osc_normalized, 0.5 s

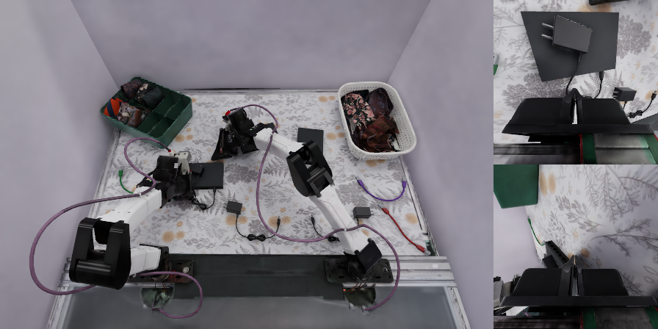R 420 165 13, 14 76 -64, 18 -65 -74, 0. L 253 226 32, 51 -27 -82, -10 -96 26, 0. Camera -188 19 950, 52 2 -85, 0 -100 -2

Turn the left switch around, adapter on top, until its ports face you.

[0.000, 0.003, -0.001, 0.000, 0.000, 0.000, 1.00, 0.008, 0.001, -0.073, 0.003, 0.003, -0.002, 1.00]
